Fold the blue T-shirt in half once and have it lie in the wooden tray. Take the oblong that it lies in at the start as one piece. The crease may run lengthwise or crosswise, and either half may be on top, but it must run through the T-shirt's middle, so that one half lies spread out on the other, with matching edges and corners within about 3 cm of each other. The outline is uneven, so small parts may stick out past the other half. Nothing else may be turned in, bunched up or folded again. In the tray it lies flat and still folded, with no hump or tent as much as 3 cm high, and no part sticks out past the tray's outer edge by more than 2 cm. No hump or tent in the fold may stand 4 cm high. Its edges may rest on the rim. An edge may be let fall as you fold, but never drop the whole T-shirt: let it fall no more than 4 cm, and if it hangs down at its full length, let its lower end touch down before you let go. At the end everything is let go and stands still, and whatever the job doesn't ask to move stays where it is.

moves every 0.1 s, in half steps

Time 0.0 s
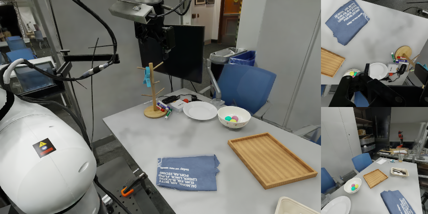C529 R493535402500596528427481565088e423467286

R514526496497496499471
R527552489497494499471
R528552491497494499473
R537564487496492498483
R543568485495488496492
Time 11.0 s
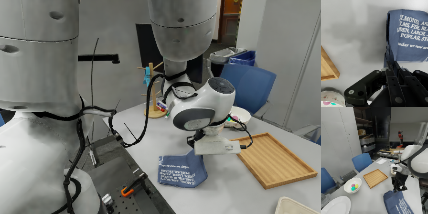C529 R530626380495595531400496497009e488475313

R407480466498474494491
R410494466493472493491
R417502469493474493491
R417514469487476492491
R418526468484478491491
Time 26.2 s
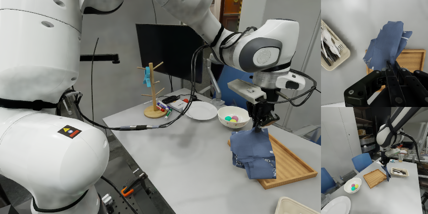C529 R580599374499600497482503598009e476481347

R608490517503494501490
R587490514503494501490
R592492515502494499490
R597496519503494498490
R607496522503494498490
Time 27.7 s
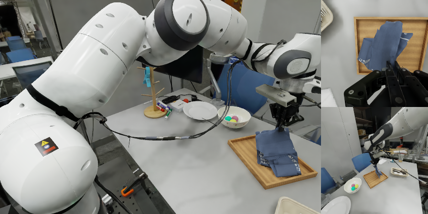C529 R610611387499600497479503598009e501512354

R516540571506502487490
R517548573505502482490
R516546567505500482490
R515552565505500482490
R515554562507500481490
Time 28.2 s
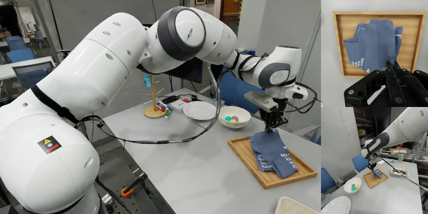C529 R609622399504600498479503598009e500518359

R518546555505502482490
R516552552504502485490
R516556552505502489490
R519552550506502491490
R523550545506500491490
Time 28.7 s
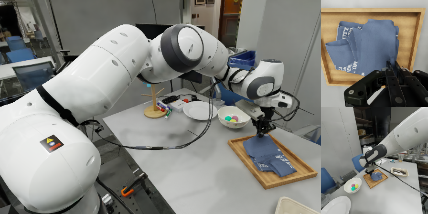C529 R606636408508600498480504598009e500527362

R527546540506500491490
R527540537506500491490
R528528532507502493490
R529520529507502493490
R529514526507502493490
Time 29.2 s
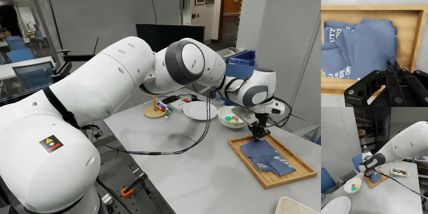C529 R606646412509600497480505598009e501535363

R530508523508500494490
R527506523508500494490
R526506521508500494490
R526506521508502494490
R524506522507502493490
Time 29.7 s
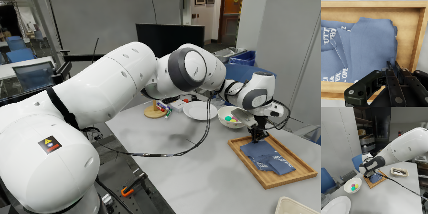C529 R606649413509600498480504598009e502539363

R523502520507502493490
R524498518506500494490
R523498516507500496490
R522498514507500496490
R521498513507500496490
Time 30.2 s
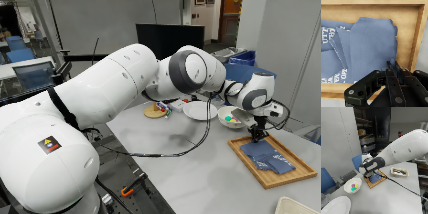C529 R607650414510600498480504598009e502540362

R519498511507500496491
R518498509504500495490
R514498507
R509498503
R506498501
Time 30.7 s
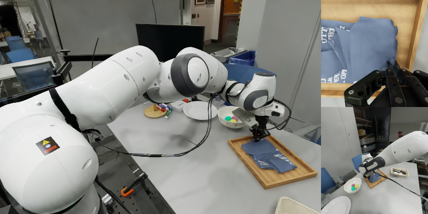C529 R609650415511599501480502598009e503542361

R502500499
hold
hold
hold
R499498498500500500519
R499498498500500500519
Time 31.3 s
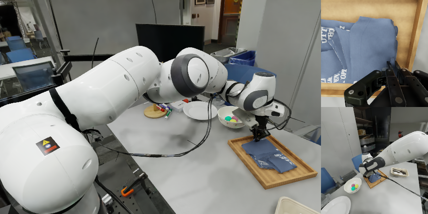C529 R609650415512599501480501598009e503542361

R499498498500500500519
R498498497498500501511
R498498497
R498498497
R498498497
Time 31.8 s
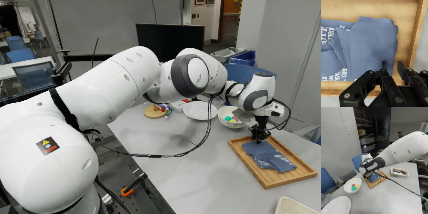C529 R609650415512599501480502598028e503542361

R498498497
R496498498
R497498499
R497498499
R497498499
R496472501
R497446499
R493410490
R490382478
R482366462
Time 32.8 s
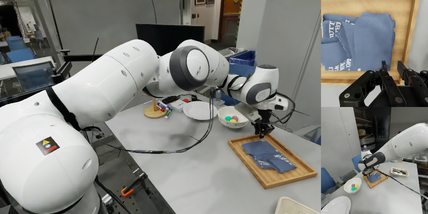C529 R612639415513599501481501598028e503535361

R472362451
R465364444
R460370440
R459380443
R459390446
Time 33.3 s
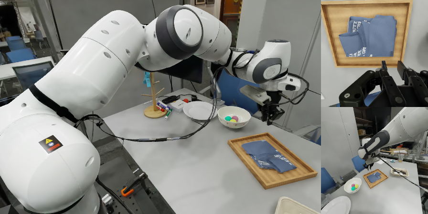C529 R611615408513599501482501598028e499516360

R462426458
R468458471
R472484480
R480498485
R484500487
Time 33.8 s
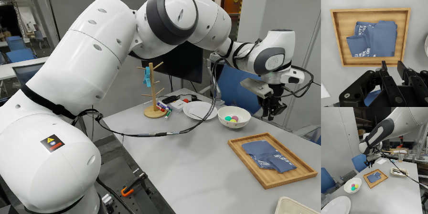C529 R608609405511599501482501598028e496508358

R488496489
R492492491
R495490496
R497492499
R501496502
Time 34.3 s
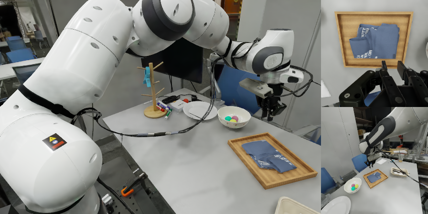C529 R606608403511599499480503598028e494506358

R502500503
R505504504
R505504504
R503504505
R503504505
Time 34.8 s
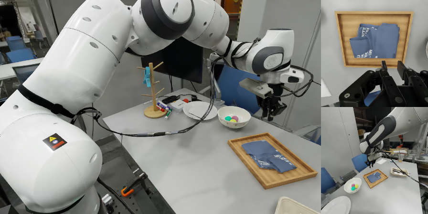C529 R606607403511599500480502598028e494506358

R502504506
R503504505
R502504503
R504504502
R504504502
R504504502
R504504502
R504502502
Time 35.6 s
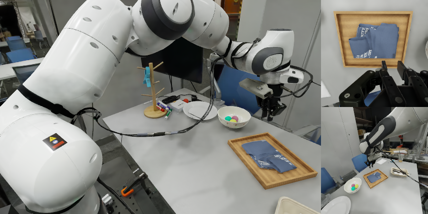C529 R606608404511599500480502598028e494506358

R504500502
R502498503
R502498503
hold
hold
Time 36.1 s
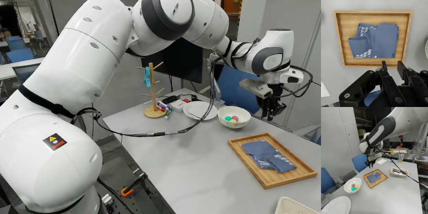C529 R607608404512599500480502598028e494506358

hold
hold
hold
hold
hold
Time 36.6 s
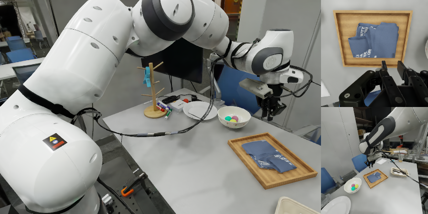C529 R607608404512599500480502598028e494507358

hold
hold
hold
hold
hold
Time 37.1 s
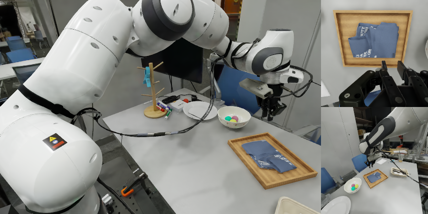C529 R607608404512599500480502598028e494507358

hold
hold
hold
hold
hold
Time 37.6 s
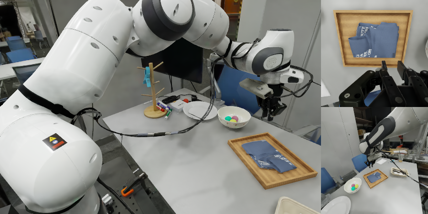C529 R607608404512599500480502598028e494507358

done
